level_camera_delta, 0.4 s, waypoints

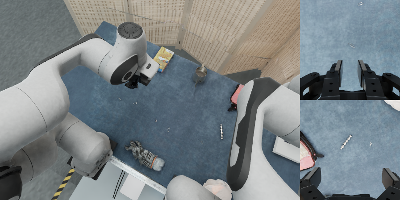R 366 644 168, 1 100 0, -83 1 -55, 85. L -55 744 357, 0 100 0, -52 0 -86, 22. Camera 1021, 0 94 35, 100 0 0

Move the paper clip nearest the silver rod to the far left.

R549436505500564501500 L624588418499511500501
